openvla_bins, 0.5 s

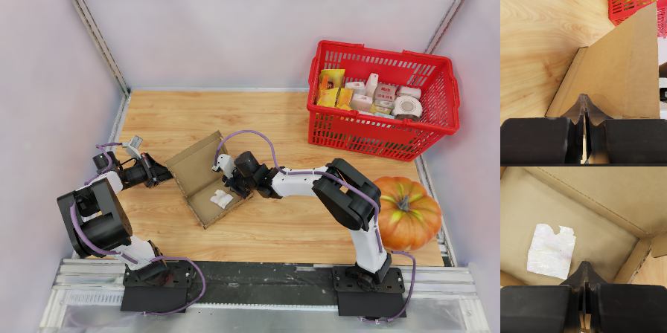R -63 76 1032, -66 9 75, 39 -81 44, 0. L -243 20 965, 75 -34 57, 49 -30 -82, 0. Camera 952, -2 -50 -87

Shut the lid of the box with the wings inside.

128 128 128 128 128 128 0 134 131 120 134 123 134 0
